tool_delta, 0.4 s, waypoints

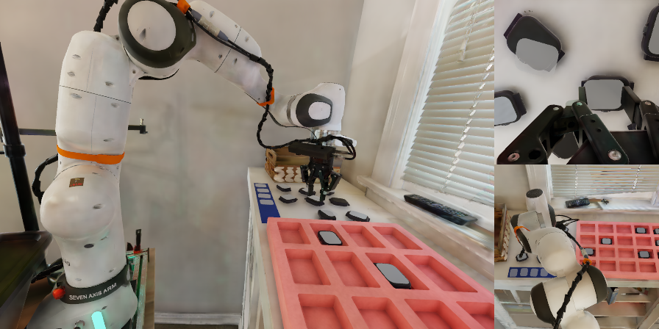R 250 252 608, 2 100 -2, -61 3 79, 42. Camera 286, 2 26 97, 100 -7 0

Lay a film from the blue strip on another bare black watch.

R495505501497500503459
